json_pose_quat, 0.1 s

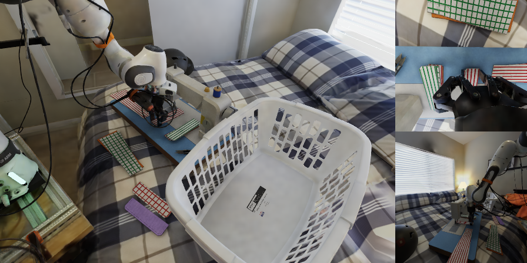R 526 -102 82, -8 6 -99, 5 100 5, 47. Camera 91 -713 732, 55 45 -70, 65 -76 2
{"arm": {"position": [0.526, -0.102, 0.082], "rotation": [0.043, -0.026, -0.998, -0.028], "gripper": 0.047}}

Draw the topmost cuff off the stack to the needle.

{"arm": {"position": [0.533, -0.104, 0.074], "rotation": [0.035, -0.031, -0.999, -0.017], "gripper": 0.066}}
